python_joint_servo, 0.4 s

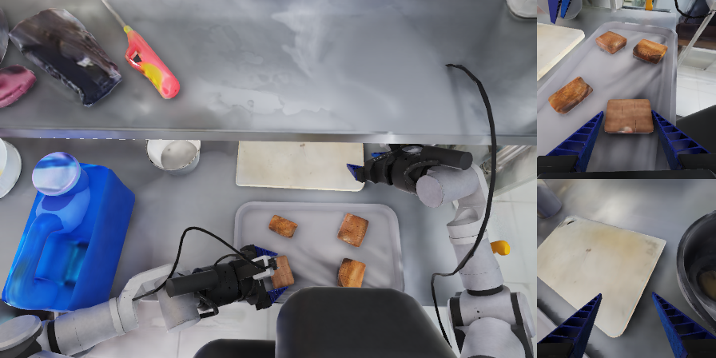R joints -33 -36 7 -93 -55 69 -96, 522 -182 50, 55 45 -71, 47 -86 -18, 82. L joints -14 66 -52 -134 45 25 99, 232 33 20, 26 -78 -57, -95 -31 -1, 82. Camera 119 57 957, 35 1 -94, 2 -100 0
right.servo_j([-0.580, -0.631, 0.128, -1.617, -0.962, 1.205, -1.684])
right.gripper.move(0.082)
left.servo_j([-0.242, 1.158, -0.912, -2.334, 0.781, 0.433, 1.725])
left.gripper.move(0.082)

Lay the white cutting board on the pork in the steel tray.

right.gripper.move(0.081)
left.servo_j([-0.089, 1.071, -0.643, -2.461, 0.627, 0.626, 1.416])
left.gripper.move(0.083)
